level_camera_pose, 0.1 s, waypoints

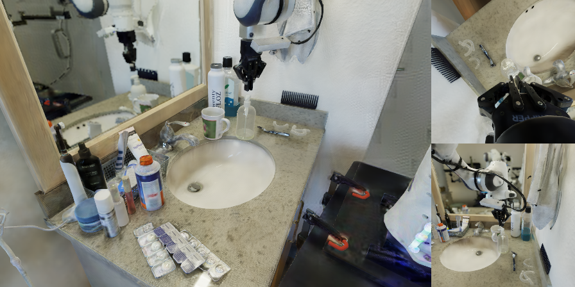R 121 287 887, 0 100 2, -85 1 -53, 13. Camera 496, 0 51 86, 100 0 0
R530572472500600502415501447013

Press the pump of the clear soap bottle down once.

R532558468500600500416501446063
